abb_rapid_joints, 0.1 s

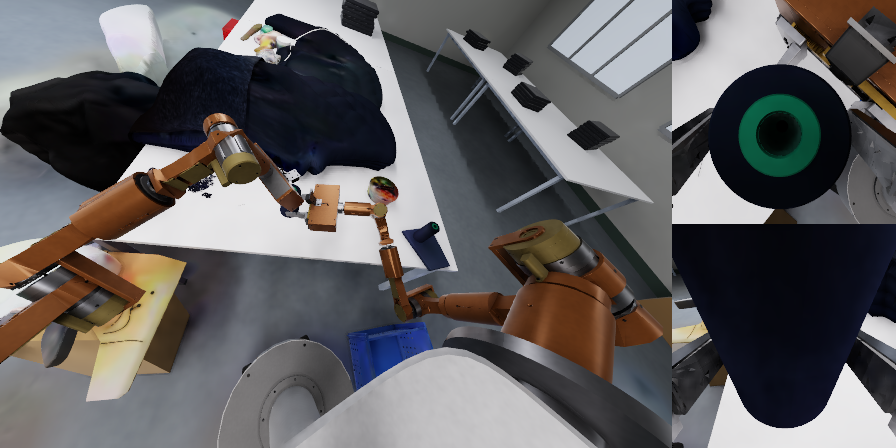R joints 132 -88 -68 -103 66 73 -61, 654 -168 179, 48 83 -30, 87 -50 0, 60. L joints -11 103 -39 -72 -45 87 -7, 657 -160 238, 12 -48 -87, -97 -26 1, 70. Base. Head -29 64. Camera 331 -23 703, 35 -42 -84, -40 -88 27
T_ROB_R: MoveAbsJ [132.2,-88.2,-68.5,-103.3,65.8,72.8,-61.2], vmax, fine, tool0;
T_ROB_R: g_MoveTo 59.5;
T_ROB_L: MoveAbsJ [-10.8,103.1,-39.1,-72.0,-45.2,86.6,-7.0], vmax, fine, tool0;
T_ROB_L: g_MoveTo 69.6;
Set_base [0.0,0.0,0.0];
Set_head [-28.9,64.0];

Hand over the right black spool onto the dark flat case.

T_ROB_R: g_MoveTo 48.6;
T_ROB_L: MoveAbsJ [-11.3,102.7,-39.5,-73.7,-45.6,87.9,-7.3], vmax, fine, tool0;
T_ROB_L: g_MoveTo 84.0;
Set_head [-28.8,63.9];
